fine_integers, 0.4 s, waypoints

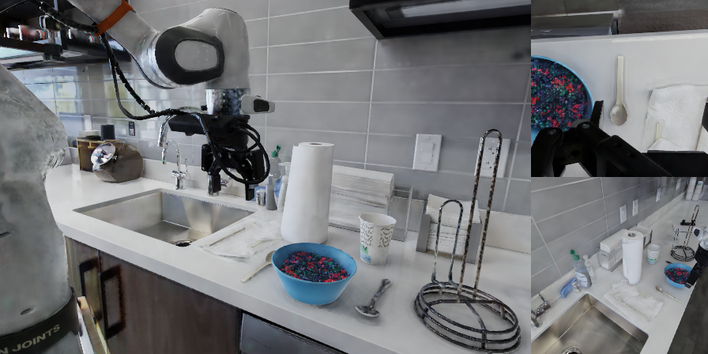R 359 82 194, 8 3 -100, -27 96 1, 88. Camera 20 -437 370, 62 76 -21, 78 -63 3
35900,8211,19409,-4201,30268,299,8820

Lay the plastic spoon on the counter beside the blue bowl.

done
